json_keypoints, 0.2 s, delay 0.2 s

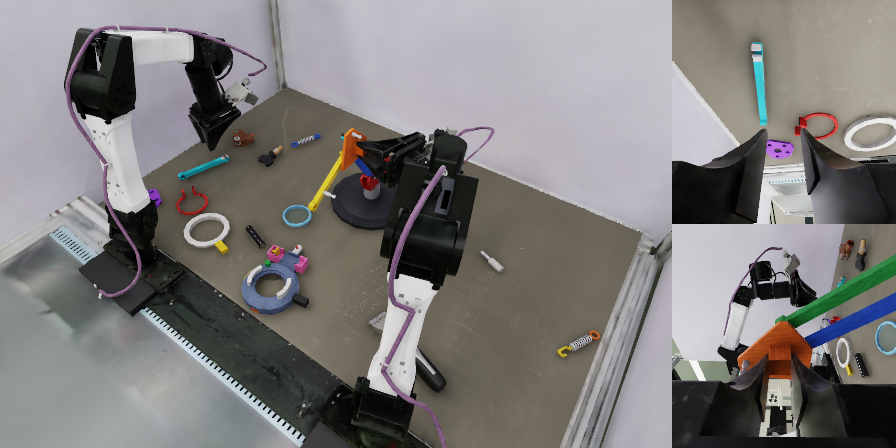R 378 -10 228, 24 97 0, 1 0 -100, 21. L 305 403 110, 12 2 -99, -23 -97 -5, 35. Camera -230 -399 776, 54 42 -73, 60 -80 -1
{"right": {"points": [348.9, -126.9, 227.9, 377.8, -10.4, 248.4, 378.2, -10.5, 207.2]}, "left": {"points": [290.5, 400.6, 229.0, 299.0, 376.0, 108.7, 311.5, 429.7, 111.2]}}

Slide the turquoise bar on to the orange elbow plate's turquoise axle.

{"right": {"points": [348.9, -126.9, 228.0, 377.9, -10.5, 238.1, 378.0, -10.5, 217.6]}, "left": {"points": [299.2, 430.9, 196.6, 295.8, 405.4, 76.3, 311.2, 457.7, 77.1]}}
